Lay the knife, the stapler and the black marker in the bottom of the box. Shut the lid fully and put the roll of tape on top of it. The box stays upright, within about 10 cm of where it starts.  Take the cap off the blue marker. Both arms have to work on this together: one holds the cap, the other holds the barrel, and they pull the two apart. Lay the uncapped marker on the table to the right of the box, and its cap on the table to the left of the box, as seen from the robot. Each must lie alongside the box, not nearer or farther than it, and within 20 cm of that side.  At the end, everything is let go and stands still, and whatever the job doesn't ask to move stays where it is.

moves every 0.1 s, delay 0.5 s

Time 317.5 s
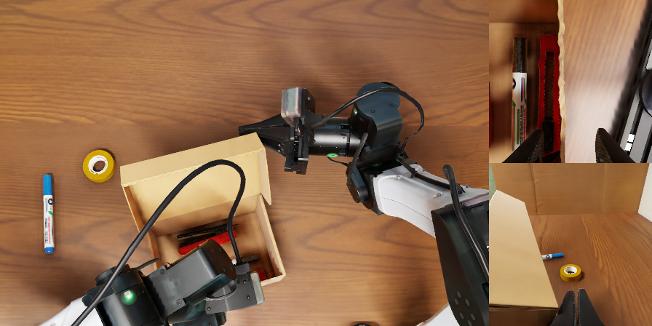C571 R505677322400505505505498600000 L500708266538592510524501403032

R509512464499500494500 L497453488506491496500
R509517464501500493500 L488470498505486499500
R509521464502500493500 L485479504505484499500
R510532461502500488500 L483484508505483499500
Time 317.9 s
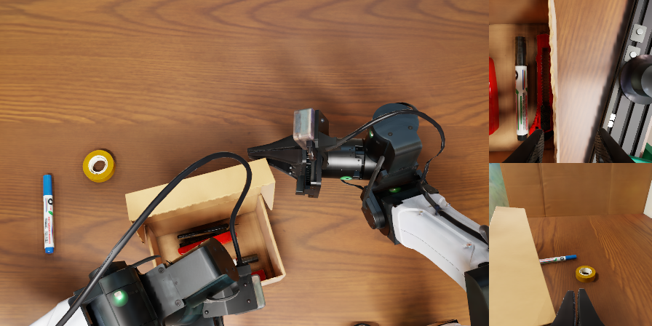C571 R508673312400506505505500600000 L500698264536593508522500403032

R511540458502500484500 L482486510505483499500
R511547462504500480500 L482487513505484499500
R510551469506500478500 L482489514505485499500
R508551481506501480500 L476491521505481499508
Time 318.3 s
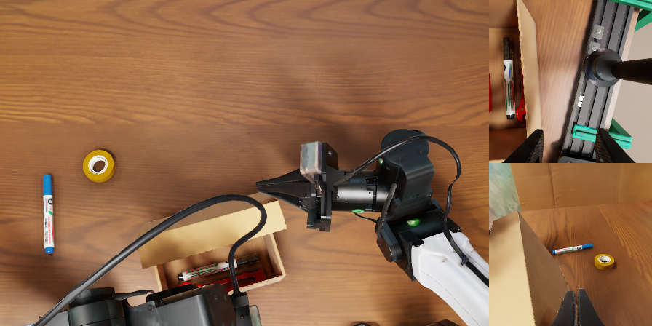C571 R511674299401513505505504600000 L498684254536593508521500402032

R508549488505501483500 L470493528505477499508
R507542494502501488500 L458499542505469500510
R506536495500501492500 L449505552504464502506
R504530496499501495500 L444514556502464504510
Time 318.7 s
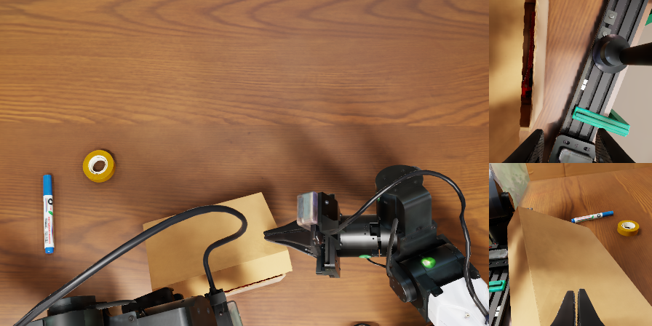C571 R514683285404527502504507600000 L492683253532594511531500405032

R504528495498500496500 L445520554500467505507
R503522494497500497500 L453526555499476503514
R503517494497500498500 L457532555498482502511
R502513495 L463537555498485501516
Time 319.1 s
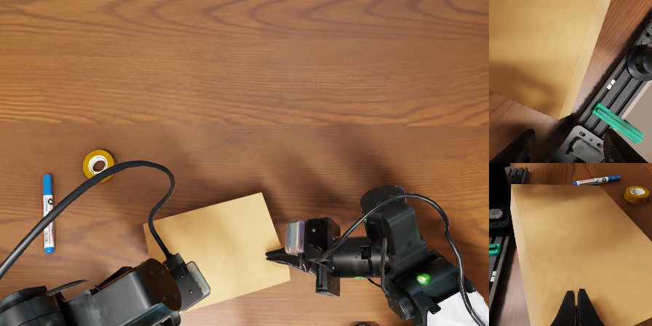C571 R516695280409542504505501600000 L483682261530593520555500417042

R503512495497500498500 L467540554498485501511
R503512495497499498500 L468541553498483500516
R503512494497499498500 L467541553498480500511
R502509495498499498500 L470535544498481500511
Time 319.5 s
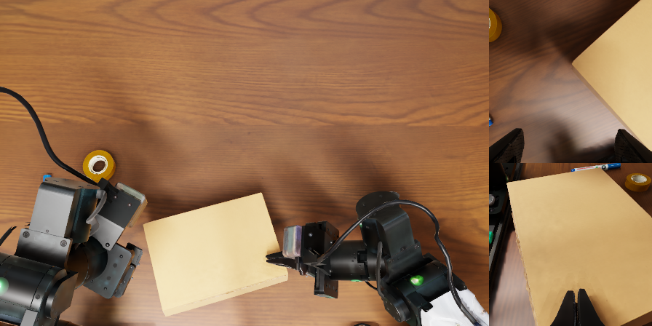C571 R516701280411545505506499600000 L463688287514593534590502456059

R502507496 L474529534497482500507
R502507496 L481513521499487501500
R502506496 L485501514501490502500
R502505497 L488492510503493503500
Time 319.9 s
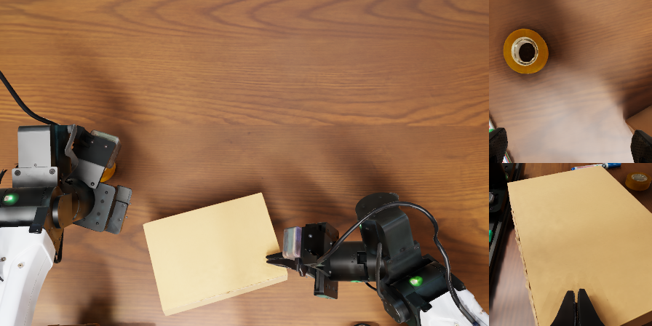C571 R516702279411545505506500600000 L453702309509592537596501472080

R501505497 L489492510503494504500
R501505497 L489492509502495504500
R501505497 L489492509502495504500
R501504497 L491494507502496503500
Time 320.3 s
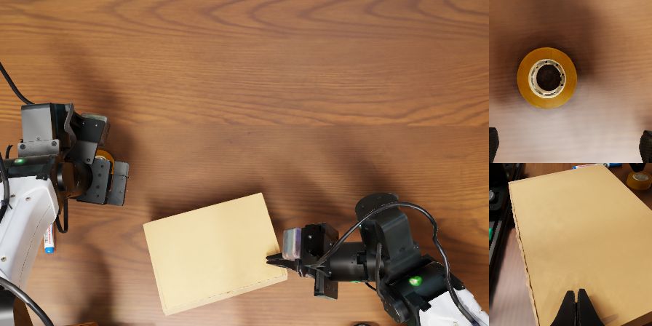C571 R516702279411545505505499600000 L448713318508594533599497484089

R501504497 L493498502500497502500
R501504497 L496500501
R501504498 L498500501
R501504498
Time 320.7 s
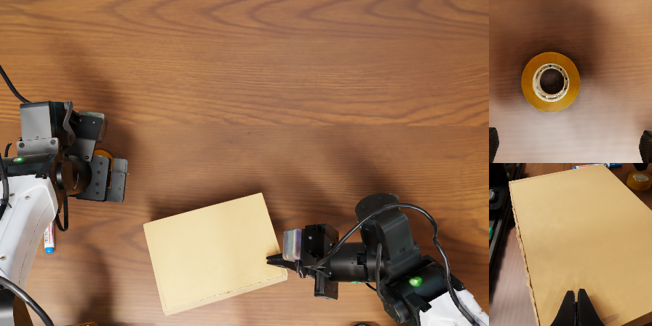C571 R516702279411545505505498600000 L447712319507593535599498487089

R501503498
R501504498
R501503498
R501503498
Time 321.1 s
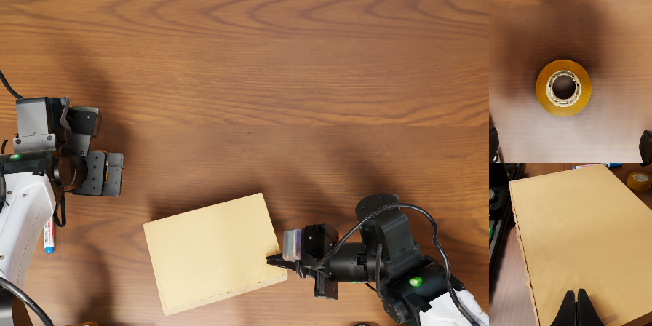C571 R516702279411545505505498600000 L445711321504593536599500490089

R501503498
R501503498
R501503498
R501503498
R501503498
R501503499
R501497499 L499512505
R501492499 L498524511
R511478503 L498537514499499500500
R519466509 L499545510
R525461524501510498514 L501541502496499500500
R525458538503517497508 L503534494495499499500
R520458543499527494508 L504520491496499499500
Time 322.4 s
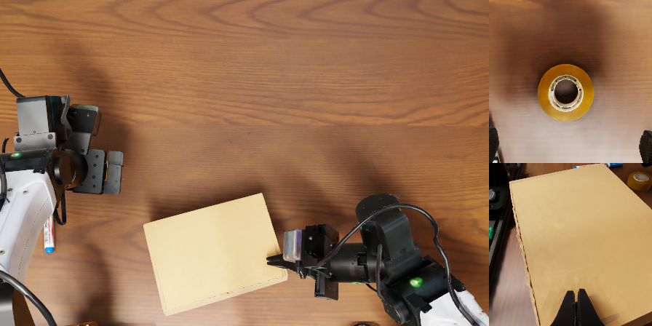C571 R516702279411545505505498600000 L445711322503593536600500490089

R517462543493534490500 L504513490
R517467541483541490513 L504509489498500500495
R518470542477547492510 L504509489498500500495
R517470542474549497514 L504509489497500500490
